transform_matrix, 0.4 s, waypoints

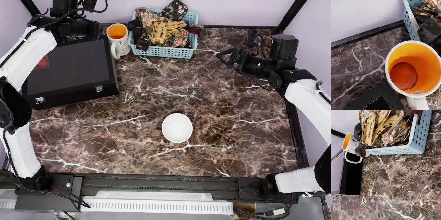R 424 -239 202, 54 69 -48, 18 -65 -73, 95. L 566 244 179, 63 -23 -74, -33 -95 1, 32. Camera -6 -36 824, 36 1 -93, 3 -100 0
right matrix: 0.823 0.177 0.540 0.424 -0.311 -0.655 0.689 -0.239 0.476 -0.735 -0.484 0.202; gripper: 0.095
left matrix: 0.702 -0.325 0.634 0.566 -0.233 -0.946 -0.227 0.244 0.673 0.011 -0.740 0.179; gripper: 0.032

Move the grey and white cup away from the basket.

right matrix: 0.822 0.178 0.540 0.424 -0.311 -0.654 0.689 -0.239 0.476 -0.735 -0.483 0.202
left matrix: 0.698 -0.331 0.635 0.638 -0.242 -0.944 -0.225 0.220 0.674 0.003 -0.739 0.130
